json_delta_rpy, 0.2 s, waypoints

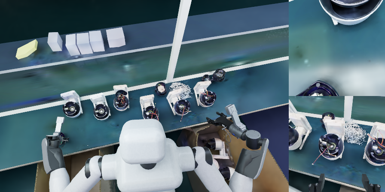R 259 -428 290, 76 32 -57, 37 -93 -2, 70. L 293 578 43, 37 17 -91, -6 -98 -21, 9. Camera -131 18 1223, 53 -4 -85, -9 -100 -1

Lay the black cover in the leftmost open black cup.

{"left": {"position": {"x": 0.7, "y": 0.1, "z": 15.4}, "rotation": {"roll": 0.1, "pitch": -0.1, "yaw": -0.1}, "grip": 0.00}}
